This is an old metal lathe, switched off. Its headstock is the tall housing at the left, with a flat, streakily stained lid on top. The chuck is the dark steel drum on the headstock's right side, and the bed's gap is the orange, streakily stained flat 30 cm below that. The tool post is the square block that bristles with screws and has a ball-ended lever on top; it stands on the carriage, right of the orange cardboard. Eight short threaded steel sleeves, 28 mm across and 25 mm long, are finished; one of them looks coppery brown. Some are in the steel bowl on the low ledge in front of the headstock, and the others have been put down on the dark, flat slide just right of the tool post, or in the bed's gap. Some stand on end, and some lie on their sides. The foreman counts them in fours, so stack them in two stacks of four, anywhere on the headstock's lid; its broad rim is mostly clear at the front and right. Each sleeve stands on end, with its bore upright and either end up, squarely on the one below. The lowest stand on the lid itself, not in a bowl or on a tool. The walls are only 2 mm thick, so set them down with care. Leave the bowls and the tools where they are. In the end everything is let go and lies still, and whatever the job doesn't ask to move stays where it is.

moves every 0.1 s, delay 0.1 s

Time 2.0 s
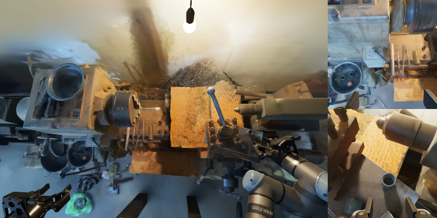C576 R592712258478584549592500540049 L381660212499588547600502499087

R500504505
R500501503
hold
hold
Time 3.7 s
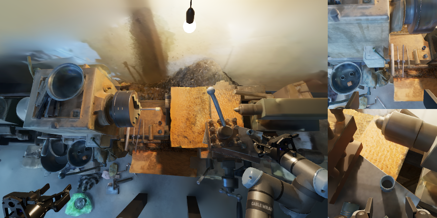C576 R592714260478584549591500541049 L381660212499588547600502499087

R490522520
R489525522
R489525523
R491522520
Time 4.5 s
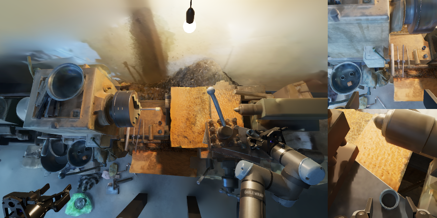C576 R588723267477584549591501541049 L381660212499588547600502499087

R498504505501501500490
R499502504501500500490
R499502502
R499502501500500500495
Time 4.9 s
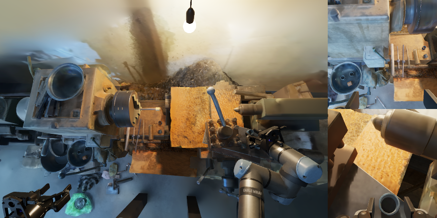C576 R588724269478584550591500540042 L381660212499588547600502499087

R499502501
hold
hold
hold
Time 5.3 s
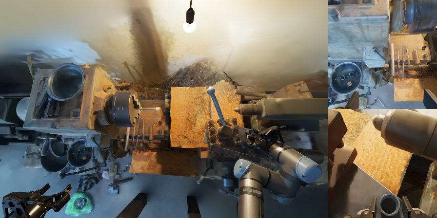C576 R588724269478584550591500541039 L381660212499588547600502499087

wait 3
R500499500500500500460
R500499500500500500460
R500499500500500500460
hold
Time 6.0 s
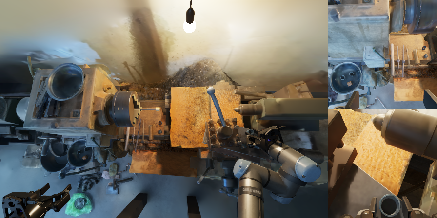C576 R587724269478584550591500540031 L381660212499588547600502499087

R500499500500500500469
R500499500500500500471
R500499500500500500471
R500493500500500500471 L498503500500500500462
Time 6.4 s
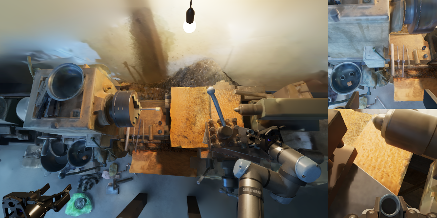C576 R587724269478584550591500540029 L381660212499588547600502499087

R500488500 L497505501500501500462
R500474501 L493512502500502500462
R499462501500499500490 L489518503
R494440504499497500490 L484528505500504500475
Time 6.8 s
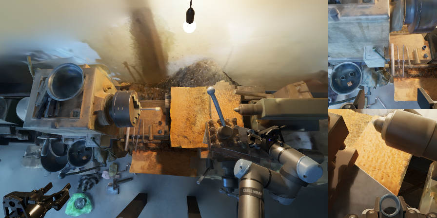C576 R587721269478584550591501540029 L380662212499588547600502498059

R488423506499495501490 L479536506500506499490
R477408509498492501490 L473546507500507499500
R466398511498490502490 L468553508500508499500
R450399512498488502490 L465559509500509499500
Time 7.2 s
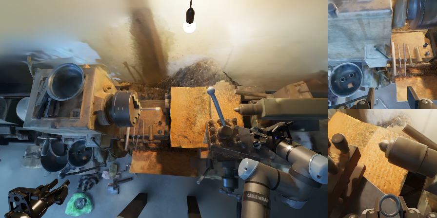C576 R584702270475584547590502544029 L375671214502588547600501493049

R436402513498486502490 L463563509500510499500
R420414513498486502490 L462565510500510499500
R408424513498486501490 L462566510500510499500
R397439513499487501490 L462566510500510499500
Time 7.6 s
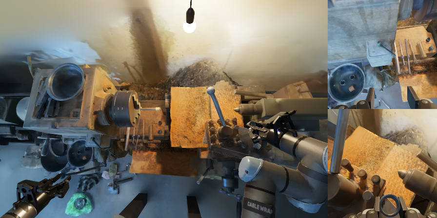C576 R571682273469585543585504553029 L367684216506588547599501486049

R390450513499487501490 L462566509500510499500
R385462513499488501490 L462566509501510499500
R382471513499488501490 L462566509501510499500
R380480514500488501490 L462566509501510499500
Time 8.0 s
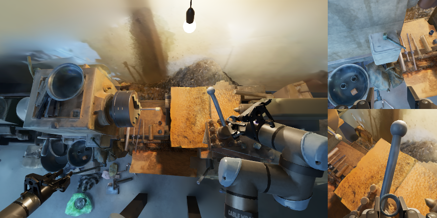C576 R545670277464585538579505562029 L357699218510588546598500478049

R379487514500489501490 L462566510501510499500
R379493514501489501490 L462566510501510499500
R378498514501490500490 L462566510501510499500
R378502514501490500490 L462567510502510499500
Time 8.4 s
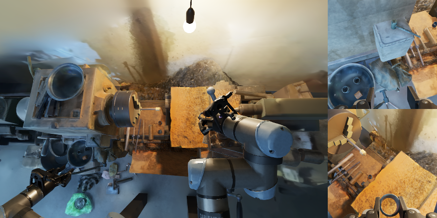C576 R516666280460585534572506569029 L348715221515588546595499470049

R378506515501490500490 L462567510502510499500
R378509515501490500490 L462567510502510499500
R378510515501490500490 L462567510502510499500
R378512514501491500490 L463567510502510499500
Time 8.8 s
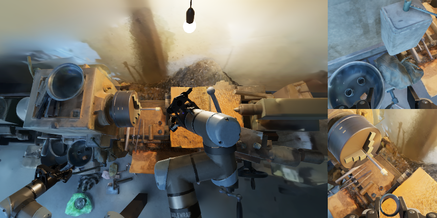C576 R483667283457585531565506575029 L338733223520587545592499461049

R378513514501491500490 L462566510502510500500
R378514514502491500490 L462566511502510500500
R378515514502491500490 L463566511502510499500
R378516514502491500490 L463567512502509499500
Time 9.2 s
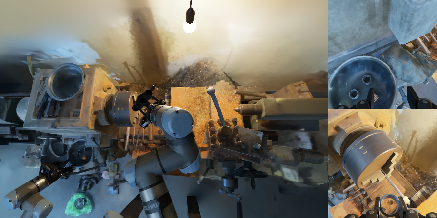C576 R454670287455584529559505580029 L329749226524586545588499453049

R378517514502491500490 L464567512502509499500
R378517513502491500490 L466568514502509499500
R378518513502491500490 L468568515503509499500
R378518513502491499490 L475565517503508499500
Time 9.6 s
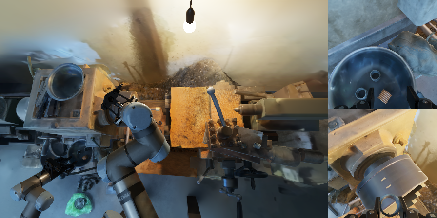C576 R429673289453584527554503584029 L321763228528585544585499448049

R378519513503492499490 L481562518502507499500
R388518512502492499490 L489553519502505500500
R398517510502493499490 L496545519501504500500
R419514508502494499490 L501533516
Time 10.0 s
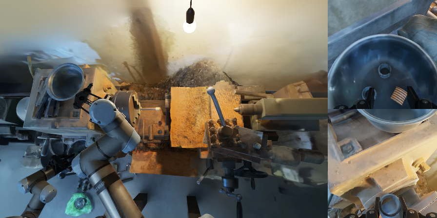C576 R400677292452584525548501588029 L316778232531584544582500443049

R437511506501496500490 L503524513
R458508504 L503515509
R475506503 L502509506
R486504502 L501505503
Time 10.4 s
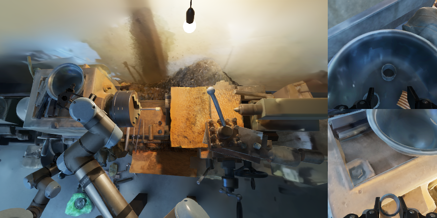C576 R384680294451584524544500590029 L317784235532584544581500441049

R493503501 L501502502
R496503501
R498502501
R499502500
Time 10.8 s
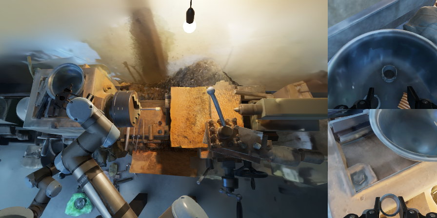C576 R381680294451584524544500590029 L317785236532584544581500441049

hold
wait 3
R499501500 L503500504
R497500500 L506500508
R493501500 L511509513
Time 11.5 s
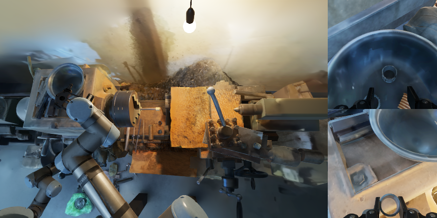C576 R381681294451584524544500590029 L317785236532584544581500441049

R489502500 L514518518
R488504500 L514525519
R487506500 L513528518
R489508500 L511526515
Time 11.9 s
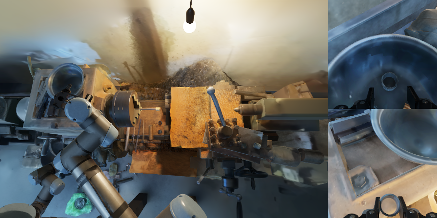C576 R379681294451584524544500590029 L320788240532584544581500441049

R491508500 L509523512
R494508500 L507518509
R496508500 L506515507
R498508500 L504510505500500500490
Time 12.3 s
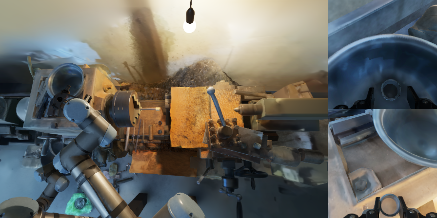C576 R377683294451584524544500590029 L322793243532584544581500441049

R499508500 L502507503500500500490
R499507500 L501504502500500500460
R500506500 L501502501500500500460
R500504500 L501501501500500500460
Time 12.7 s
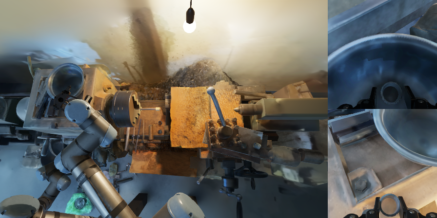C576 R376685294451584524544500590029 L323795244532584544581500441040

R500503500 L501501501500500500460
L501501501500500500471
L500501500500500500471
L500501500500500500471
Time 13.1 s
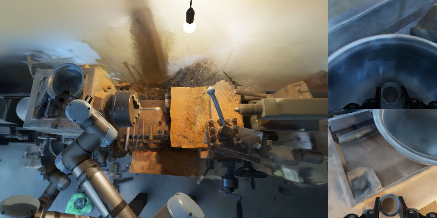C576 R376686294451584524544500590029 L323795244532584544581500441029

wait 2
R500501500500500499521 L500498499
R500500500500500499521 L500494499
R502496499500500499521 L501487499
R504491498500500499521 L501479499
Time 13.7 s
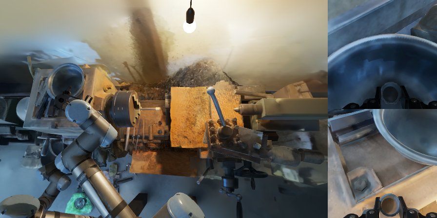C576 R376686294451584524544500590029 L323795244532584544581500441029

R511484492500502500521 L502467500
R518475487499504501506 L503457500500499500490
R534480471497512501500 L506444500500498500490
R548491458495519501500 L509433500500497500490
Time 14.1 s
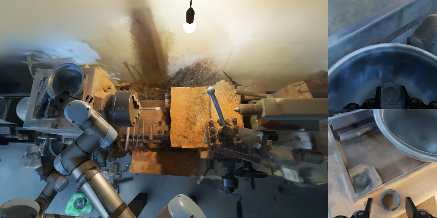C576 R379684292452584524546501589050 L323788244532584544581500441029

R560509446494527501500 L513424500500495500490
R568525438493533501500 L517418500500495500490
R572542436494537502500 L520414500499494500490
R573554437494539502500 L522413500499493501490
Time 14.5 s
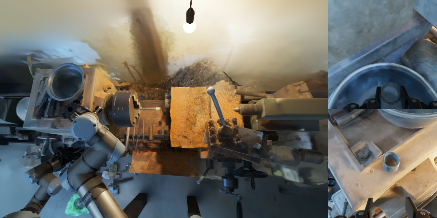C576 R392685281457586529562505578050 L326772245530584545583500444029

R572566443495540503500 L523412500499493501490
R570574448496541503500 L524412501500493501490
R567582457498540504500 L524412501500493500490
R564588464499540505500 L525412501500493500490
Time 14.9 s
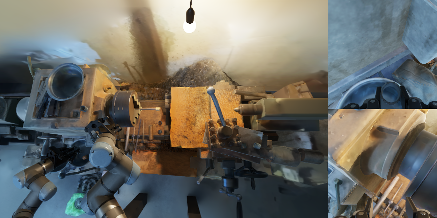C576 R409701267467587537584509553050 L331751245527584546586500449029

R561593474500539505500 L525412502500492500490
R559596482501538505500 L524412503500492501490
R556599491501537505500 L525412505500492501490
R554602497501537505500 L525412506500492501490
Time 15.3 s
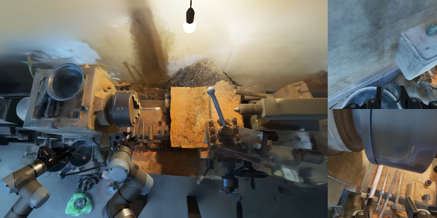C576 R424724260478586545597512523050 L337730246525584548589500454029

R551604505501536505500 L526412509500492500490
R549605510502536504500 L526412511500491500490
R545605519502535502500 L526414515500491500490
R542606525501534500500 L526415519500490500490
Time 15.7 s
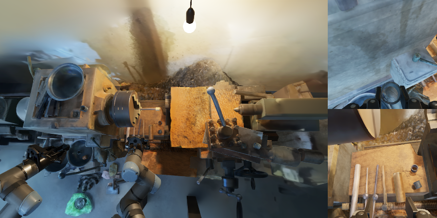C576 R437752261492585551598516489050 L343707249521585549592500461029

R535604534500534496500 L526421530501489500490
R529603542499533494500 L526426539501489500490
R522599550499531490500 L524440550501488500490
R518596556498530488500 L522451558501488500490
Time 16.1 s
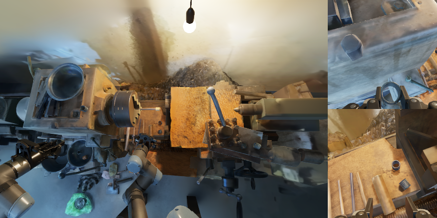C576 R446778269509586551592512462050 L349688256516584551595500470029

R516586556498525488500 L518467558501489500490
R515577554498520488500 L514478556501491500490
R514560544499514491500 L510487545501493500490
R513545535500509494500 L507493534501495500490
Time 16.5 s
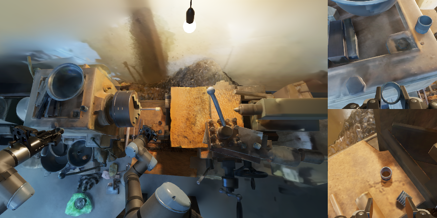C576 R449796281526585546584503446050 L353681268512584553597500477029

R509528524500505497500 L504496522500497500490
R506516515 L502497513
R503507509 L501498507
R501503505 L500498503
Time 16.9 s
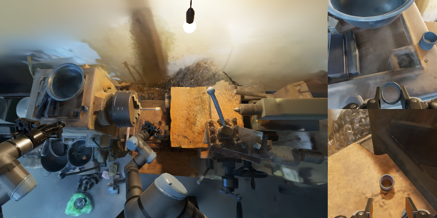C576 R451805287532584544581499441050 L354680275511584553598500481029

R500500504
R499499503
R499499502
hold
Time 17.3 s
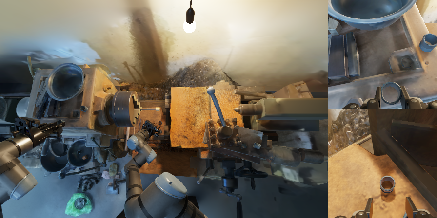C576 R452806288532584544581499441050 L354680276510584553598500481029

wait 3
R502504502 L501500500
R504508504 L502500501
R509516510 L505501504
R513523515 L508502507
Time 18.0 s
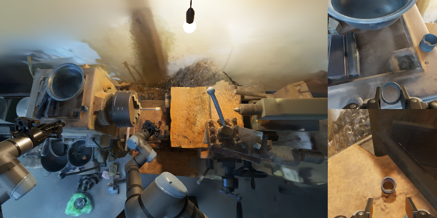C576 R452806289532584544581500441050 L355680276510584553598500481029

R514525518 L510505508
R514525518 L510508509
R512521516 L509509508
R510517513 L507511506
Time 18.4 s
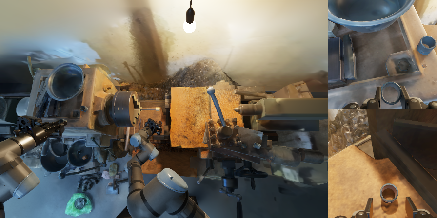C576 R455812293532584544581500441050 L357681277510584553598500481029

R508514510 L505512504
R506511507 L503511503
R504508505500500500490 L502510502
R503505503500500500490 L501510501
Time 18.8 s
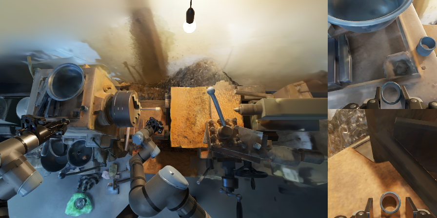C576 R457815295532584544581500441050 L358683278510584553598500481029

R502503501500500500460 L501509501
R501501500500500500460 L501508500
R501500500500500500460 L501506500
R500500500500500500460 L501505500
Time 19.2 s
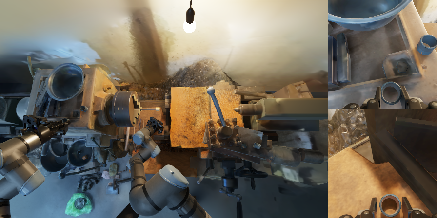C576 R457816296532584544581500441035 L358684278510584553598500481029

R500500500500500500469 L500503500
R500500500500500500471 L500503501
R500500500500500500471 L500502501
R500500500500500500471
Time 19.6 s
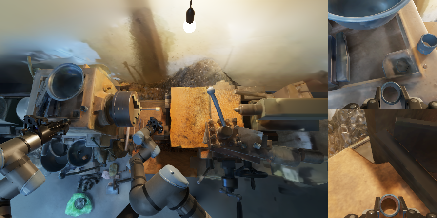C576 R457816296532584544581500441029 L358685278510584553598500481029

hold
hold
hold
R500495500 L500500500500500500521
R500489499 L500500499500500500521
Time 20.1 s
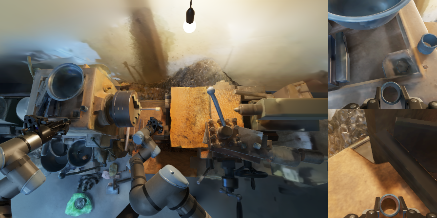C576 R457816296532584544581500441029 L358685279510584553598500481029

R498476495 L500496498500500500521
R495463492500498500490 L500492497500500500521
R484452474502494502490 L498485491500499500517
R473445457503491503490 L496477486
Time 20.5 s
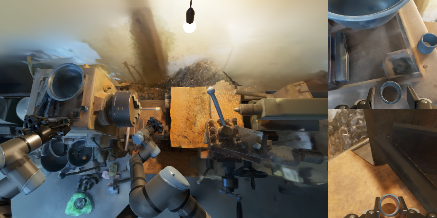C576 R457812295532584544581500441029 L358685278511584553598500481049

R462440439503486504490 L492481474499495500500
R454438427503482505490 L489489464498491500500
R449431424501478504490 L484509452497485500500
R447424425500475503490 L480528442496481499500
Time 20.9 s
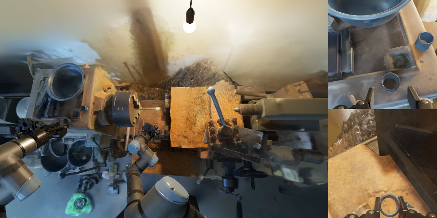C576 R448796280523584549588504452029 L356681272508585552599499486050

R447415434497472502490 L476547439495477500500
R449407441495470501490 L473561438495474500500
R451400452494468500490 L471572443496472500500
R453395460493467500490 L470579447496471500500
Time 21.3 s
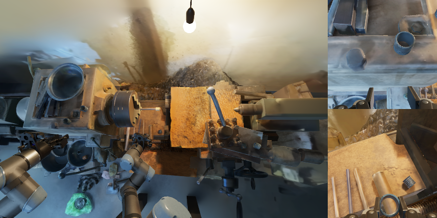C576 R437779266512585551595504470029 L352691259500587550600499502050

R454391470493465500490 L469584452497471500500
R455388478493465500490 L469587456498471501500
R456386488494464500490 L469589461499471501500
R456384496495463501490 L469591464499471501500
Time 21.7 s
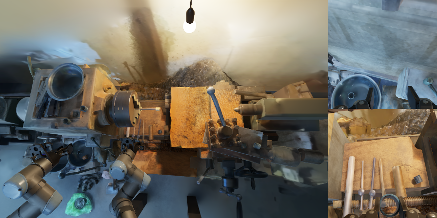C576 R426753258498588547600503498029 L344711248488588546597499526050

R456384506497462501490 L468592467500471502500
R457384514498462501490 L468593469501472502500
R456387525500462502490 L468594471502472502500
R456389533501462502490 L468594472502472503500
